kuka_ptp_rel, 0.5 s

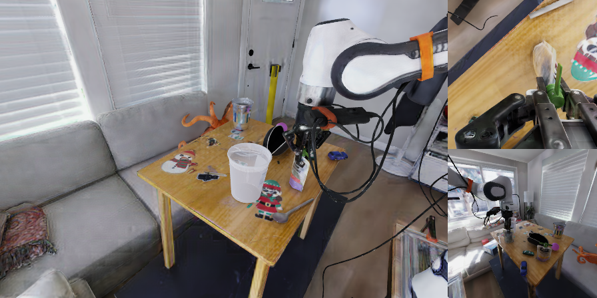R joints -7 -17 9 -131 2 113 46, 453 23 101, -2 0 -100, 70 72 -2, 18. Camera 348 604 468, 46 -71 -53, -83 -55 2

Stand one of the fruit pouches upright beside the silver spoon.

PTP_REL {A1 -0.01, A2 0.16, A3 0.19, A4 -0.20, A5 -0.17, A6 0.39, A7 -0.06}
GRIP(0.0)
